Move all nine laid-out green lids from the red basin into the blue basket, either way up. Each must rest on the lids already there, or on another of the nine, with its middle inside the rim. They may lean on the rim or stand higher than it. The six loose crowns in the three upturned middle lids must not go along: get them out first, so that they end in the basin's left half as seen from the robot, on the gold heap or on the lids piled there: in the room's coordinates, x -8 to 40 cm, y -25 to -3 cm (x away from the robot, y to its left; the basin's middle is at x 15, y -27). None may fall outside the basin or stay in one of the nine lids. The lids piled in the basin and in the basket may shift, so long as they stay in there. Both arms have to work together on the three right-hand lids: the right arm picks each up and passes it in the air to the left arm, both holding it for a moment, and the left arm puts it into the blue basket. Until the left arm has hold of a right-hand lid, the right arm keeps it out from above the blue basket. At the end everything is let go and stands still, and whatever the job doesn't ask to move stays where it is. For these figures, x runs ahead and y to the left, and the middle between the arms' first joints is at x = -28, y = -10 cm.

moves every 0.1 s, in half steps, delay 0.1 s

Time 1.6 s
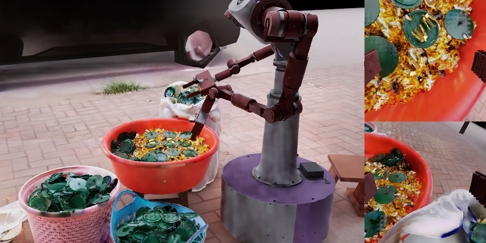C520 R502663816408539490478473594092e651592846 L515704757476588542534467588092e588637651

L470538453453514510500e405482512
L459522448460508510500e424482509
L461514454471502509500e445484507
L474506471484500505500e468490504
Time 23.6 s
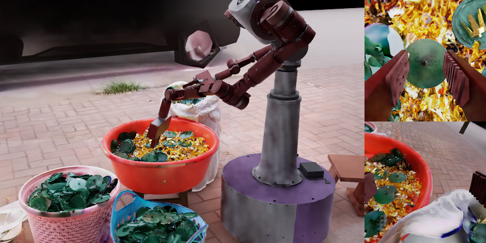C520 R502663816408539490478473594092e651592846 L462714742474594521541491591033e540617660

L501526498
L500524500
L502522501
L502520501
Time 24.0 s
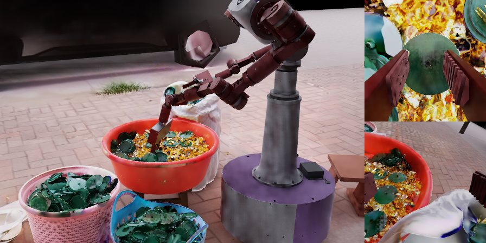C520 R502663816408539490478473594092e651592846 L462720742474594521541491591033e538615662

L500510500500500500467
L500502500500500500467
L500500500500500500490
L500500500500500500495
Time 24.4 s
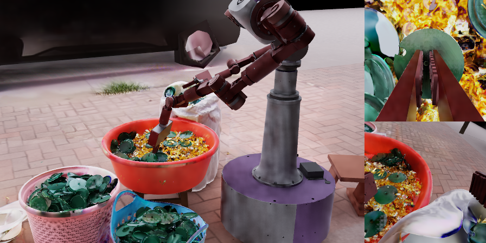C520 R502663816408539490478473594092e651592846 L463722742474594521541491591006e537614662

L500500500500500500495
L500500500500500500495
L501480496
L502458491
L508446469500498503495
L513442442499492504495
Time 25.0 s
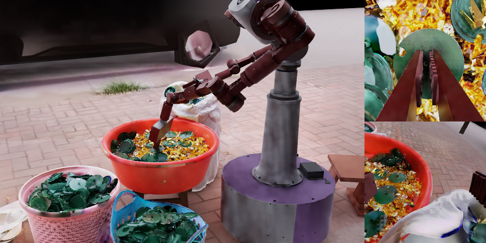C520 R502663816408539490478473594092e651592846 L464714741474594522541491591006e534615652

L517440426498488503495e482512385
L518442411496486505495e488508387
L520438408497486508495
L520440405497484508495
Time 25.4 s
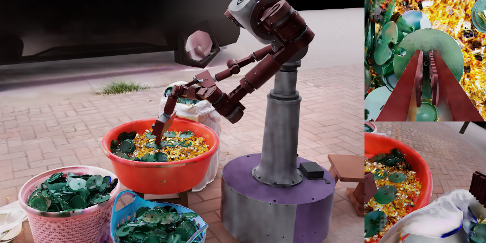C520 R502663816408539490478473594092e651592846 L467702725469593517532493594006e532618632

L520440408495484506495
L523438411496486505495
L522438412498486506495
L522440412498484506495
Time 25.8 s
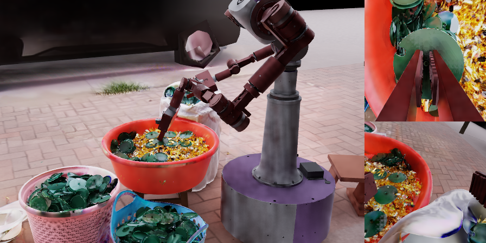C520 R502663816408539490478473594092e651592846 L472689706463592511521497598006e536620614

L518450421496486505495
L516458437496490505495
L508478466499494502495e518506479
L503496492e511506495
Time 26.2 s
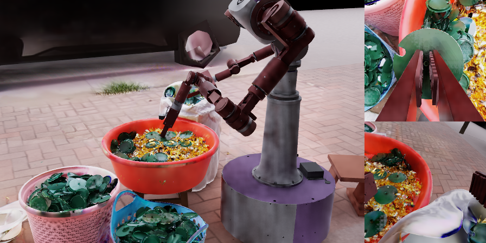C520 R502663816408539490478473594092e651592846 L475679691459591505512500599006e539620603

hold
hold
hold
L494502498e505502496
L475510487504498501495e516510495
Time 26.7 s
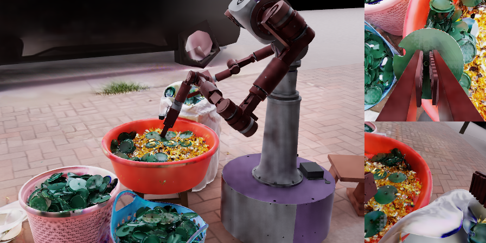C520 R502663816408539490478473594092e651592846 L475679689459591505511500599006e542621602

L456522468509496502495e535520489
L440536443509494502495e549526487
L433554416507492500495e559530487
L432570383507490500495e571532485
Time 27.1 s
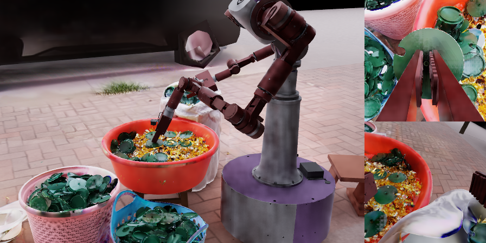C520 R502663816408539490478473594092e651592846 L464684681457590509509494599006e549625600

L443586351506488502495e582534483
L464604320502486501495e589532483
L492620298497486500495e591526485
L523624289494486498495e591522487
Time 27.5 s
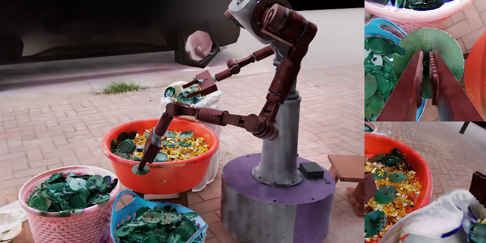C520 R502663816408539490478473594092e651592846 L453707642455589507500492600006e568632596

L551620295492488497495e587516489
L571610312491488496495e579512491
L577592344491492496495e565506493
L570570380492494497495e551504495
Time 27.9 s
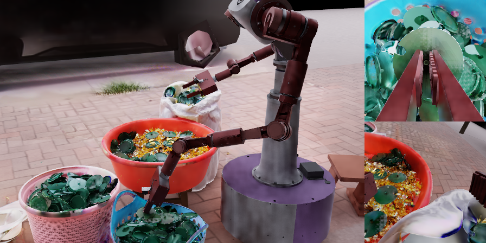C520 R502663816408539490478473594092e651592846 L466731601457590497492499600006e584635594

L545540431495496496495e530502497
L519514474e511500498
L502500497
hold
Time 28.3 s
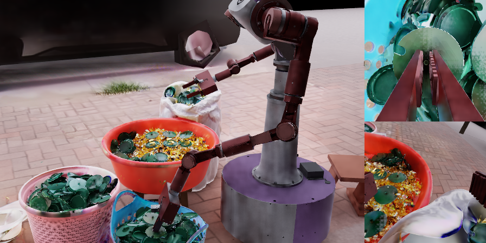C520 R502663816408539490478473594092e651592846 L472736592459591494490502600006e589636594

hold
hold
R500504497e497504500
R494512491496500495500e492512501
R487522478492500491500e482526507
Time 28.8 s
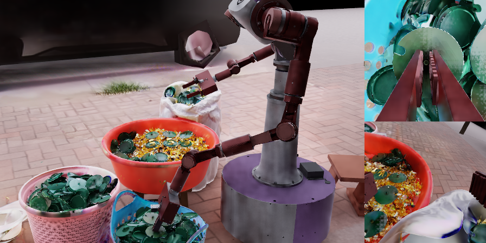C520 R502664815409540489478474594092e650594846 L472736592459591494490502600006e589636594

R482536467491500488500e475538504
R479546457489500485500e465548504
R478552449487500481500e456554510
R477558441488498476500e446560510
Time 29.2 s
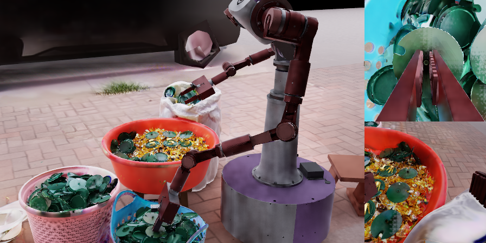C520 R498674806415550486476486596092e643603847 L472736592459591494490502600006e589636594

R478560432487496473500e436564510
R480560426488494472500e427566511
R484560427492492470500e419564512
R490558426494490468500e409564513
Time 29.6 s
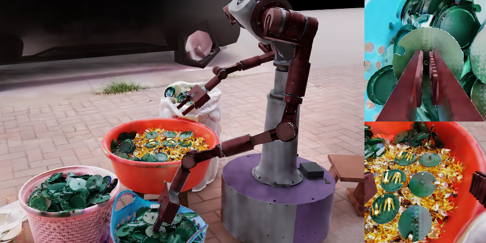C520 R495688790429566478470500595092e628617850 L472736592459591494490502600006e589636594

R497554433498490466500e403558513
R501548444502490467500e399552513
R506544455506488468500e397544512
R508540472509488467500e395536512
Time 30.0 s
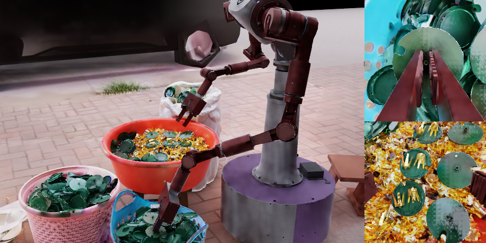C520 R496698779447581473464507593092e610627852 L472736592459591494490502600006e589636594

R508530489514490468500e395530512
R509524504518492471500e397522512
R507518518522492474500e402514512
R506510529521494475500e409508510
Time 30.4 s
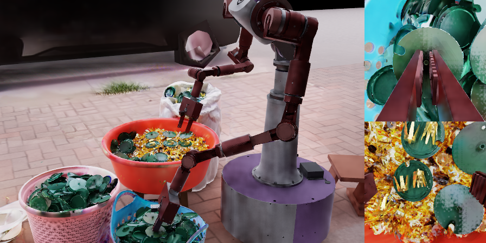C520 R500705777470594480459506591092e589633855 L472736592459591494490502600006e589636594

R504502535521496478500e416502510
R502498538520498483500e427498508
R500496537519498484500e438496507
R500494534517498487500e452496505
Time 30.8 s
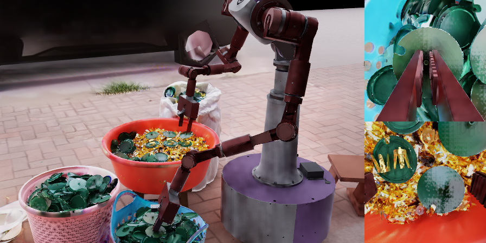C520 R501706786488599496457498590092e572633857 L472736592459591494490502600006e589636594

R498494526512500494500e466496505
R498496513505500496500e482496504
R498498506e493500500
hold
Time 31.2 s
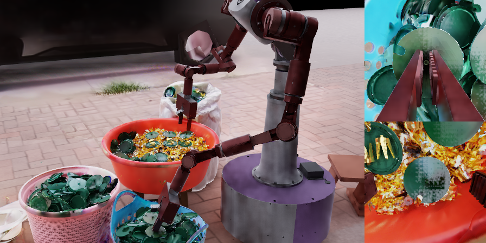C520 R501705789492600502456495590092e566632858 L472736592459591494490502600006e589636594

hold
hold
hold
R502510501500500500460 L500508500
R502518501500500500460 L498516499
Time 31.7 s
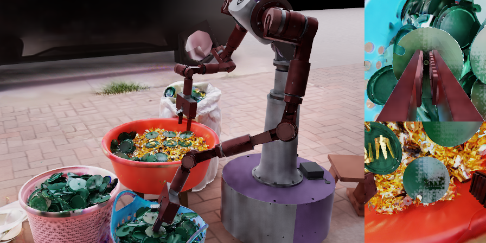C520 R501706790492600502456495590081e566633858 L472736592458591494490502600006e589636594

R502520501500500500462e524512478 L499516502
R503522502501500498475e530514472 L499514502
R504522501501502498491 L500508500
R502520501
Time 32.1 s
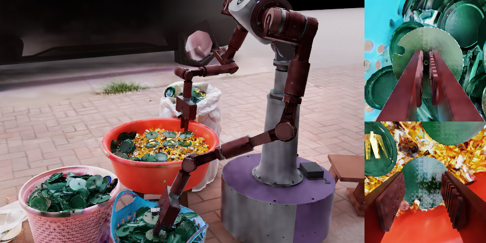C520 R501710790492600502457494590033e570634855 L472740590459591494490502599006e588636594

R503520502
R503522502e523508482
R503522502e525510479
R506520502
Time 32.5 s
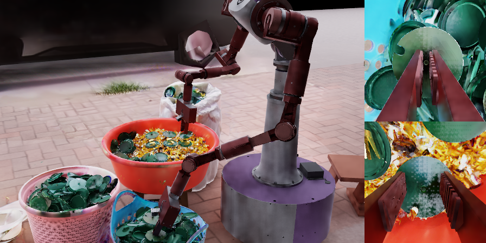C520 R501714791492600503457494590032e572635853 L472740590459591494490502599006e588636594

R503512502500500500468 L500500500500500500536
R500504500500500500468 L500500500500500500536
R500500500500500500490 L500500500500500500518
R500500500500500500495
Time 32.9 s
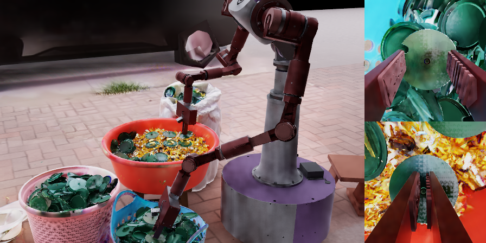C520 R501716791492600502457494590005e574636852 L472740590459591494490502599041e588636594

R500500500500500500495
R500500500500500500495
R500486500 L500488500500500500540
R500474500 L500474500500500500540
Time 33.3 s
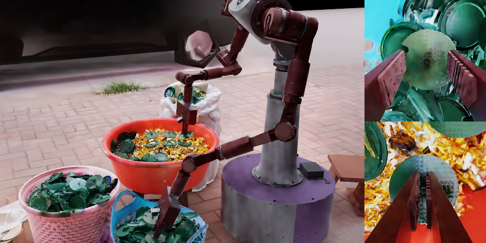C520 R502716791492600502457494590005e574635852 L472739591459591494490502599052e589636594

R496464482486500499495 L503456522513500502529
R490456466470502500495e528496506 L503440547528498506512
R487448451464504501495e525500496 L507434562532498504500
R486446438466504500495 L507432575532498504500
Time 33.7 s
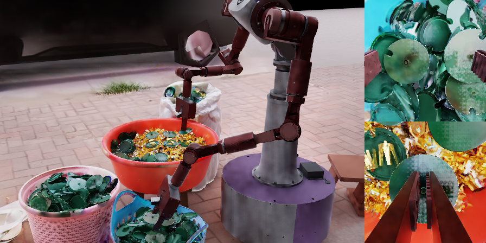C520 R500708786492599489458507590005e576635853 L471728599456590506490489599092e593635592

R485446432466504500495 L503428577531498505500
R482446433466504500495 L507430575532498504500
R482446433466504500495 L506426576531498505500
R482444433466504500495 L506428576531500505500
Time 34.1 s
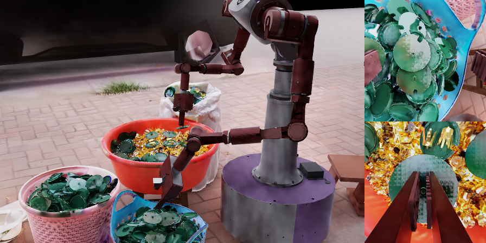C520 R496694770491591460461534586005e578636850 L473711617452583529490462592092e599634590

R482444433466504500495 L506428576531500505500
R484444431466504500495 L506428576532498504500
R484444431467504501495 L505428578532498504500
R482444433466502500495 L504428575532498504500
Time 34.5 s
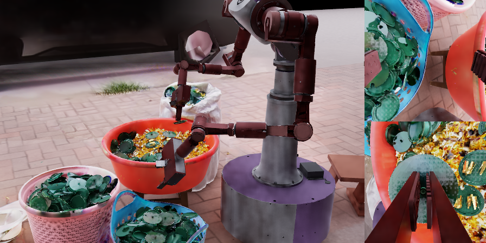C520 R492681754489578438463555575005e578637845 L474695633450573546490442581092e603634591

R482444433466502500495 L506428576532498504500
R482444433466504500495 L507428575531498505500
R482442433466504500495 L507428575531498505500
R482444433466504500495 L506428576532500504500
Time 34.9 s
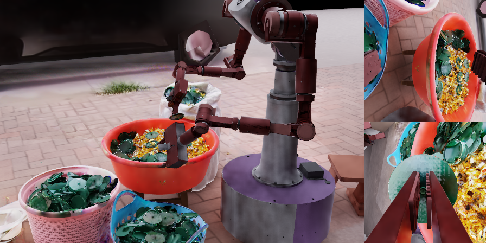C520 R488669740488559420464572559005e579640837 L475679649447558562492424565092e607636596

R484444431466504500495 L506428576534500505500
R482442433466504500495 L506428576534498505500
R482442433466504500495 L506428576532498504500
R482442433466504500495 L506428576531498505500
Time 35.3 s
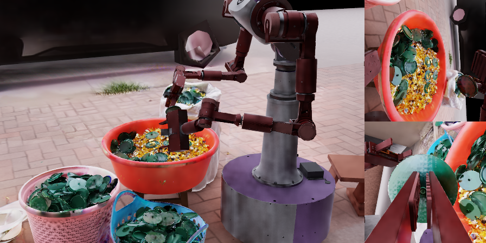C520 R484657725485536408466585539005e580642827 L476663666445539573495410544092e609637604

R482442433466504500495 L506428576532498504500
R484440431466504500495 L506428576532500504500
R482442433466502500495 L506426576531500505500
R481440431464502498495 L506426576532498504500
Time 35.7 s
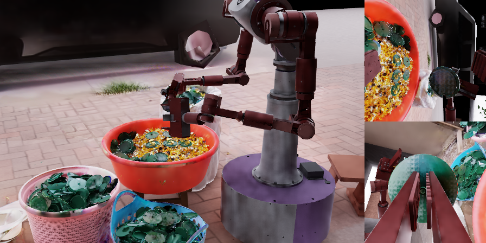C520 R482646712483515403467592520005e581642815 L477649680443521579497403524092e611639613

R484448441464504498495 L506438564532498504500
R487458453466504500495 L504448552532498504500
R493478475481502499495 L503472530519500501500
R500496493 L502494507
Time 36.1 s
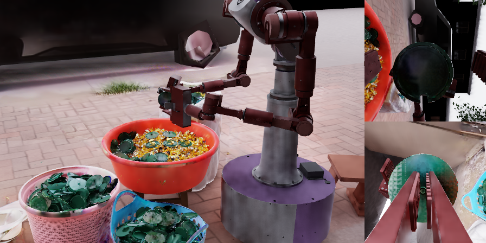C520 R478637701480490402468595497005e580642802 L478635695442499581500400499092e613640624

hold
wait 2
R499482492 L500490510
R499466482 L501482518
R497470483 L501482516
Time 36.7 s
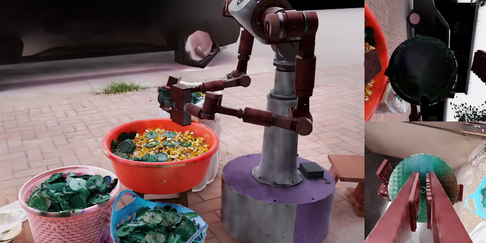C520 R478633700480490403468595497005e580642800 L478634696442500581500400500092e613640625

R499478487 L501486513
R499488494 L500494507500500500471
L500498503500500500471
L500500500500500500488
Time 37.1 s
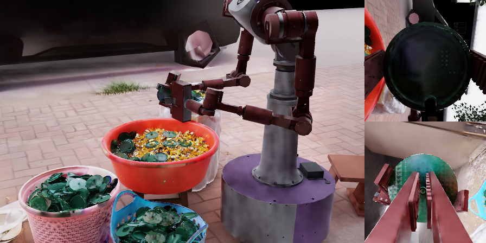C520 R477631698480490402468595497005e579642799 L478631697442500581500400500076e613640626

L500500500500500500488
L500500500500500500488
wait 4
R500500500500500500521
R500500500500500500521
R500500500500500500508
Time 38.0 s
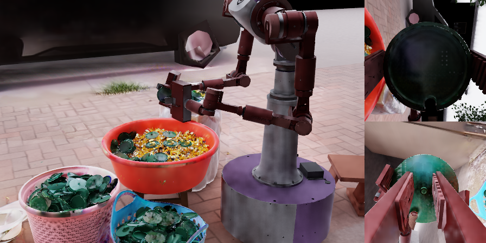C520 R477630698480490402468595497021e579642799 L478632697442500581500400500076e613640626

hold
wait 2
R499494512 L503492490
R498486523 L503486480
R497486528516506499529 L503484480484500498490
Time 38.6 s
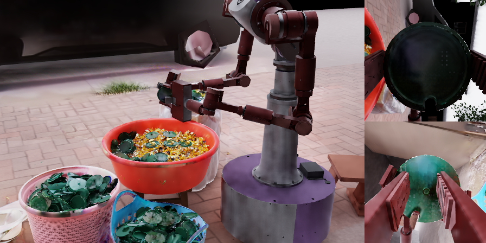C520 R478629699480490402468595497025e579642801 L479631696442500581500400500076e613640625

R496484529530510500529 L500484483468500496490
R498484530534510500508 L501486486464500498490
R497488528536510499500 L501484488464500498490
R497490525536512499500 L499486492461500499490
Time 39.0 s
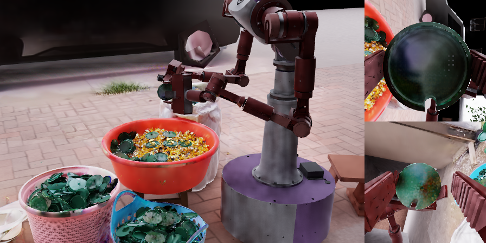C520 R476625705474510404471594518054e578642808 L479627693442519579497402521076e609640620

R495488524534512500500 L499488494464500498490
R497490520536510502500 L499490494464500498490
R497492518534510500500 L496490495462500497490
R496494509520506500500e482498477 L497490498480500500490
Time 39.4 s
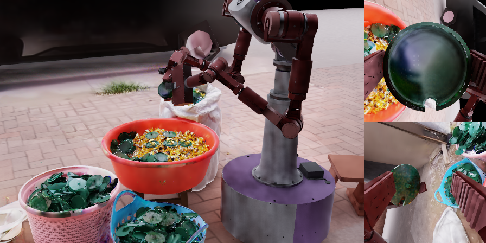C520 R476624710467536413475586544054e573643811 L479626691443542571494412548076e600641619

R496496502e500500480 L497496498
hold
hold
hold
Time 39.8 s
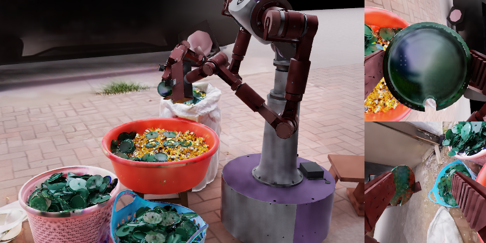C520 R476622710466540415475583549054e569643808 L479625691443546568495415553076e596641618

L492514491496498499490e502500501
L469556465487490501490e509500504
L446608431477484501490e521500505
L442658396464480498490e530500507
L451698365452480497490e536498509
